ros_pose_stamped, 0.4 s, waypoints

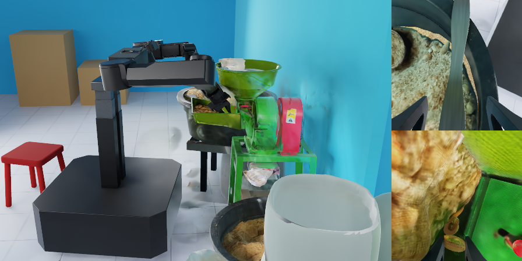R 437 27 605, 51 25 -82, 76 32 57, 18. L 238 397 690, 24 -51 -83, -90 -43 1, 54. Camera 488 -1762 1181, -10 93 -34, 99 11 0
right_pose: {position: {x: 0.4374, y: 0.0269, z: 0.6054}, orientation: {x: 0.523, y: 0.799, z: 0.255, w: 0.154}}
right_gripper: {position: 0.0178}
left_pose: {position: {x: 0.2383, y: 0.3968, z: 0.6899}, orientation: {x: 0.809, y: -0.508, z: 0.248, w: 0.160}}
left_gripper: {position: 0.0542}

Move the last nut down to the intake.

right_pose: {position: {x: 0.4409, y: 0.0280, z: 0.6029}, orientation: {x: 0.523, y: 0.799, z: 0.253, w: 0.157}}
right_gripper: {position: 0.0328}
left_pose: {position: {x: 0.2393, y: 0.3967, z: 0.6910}, orientation: {x: 0.809, y: -0.509, z: 0.250, w: 0.157}}
left_gripper: {position: 0.0553}
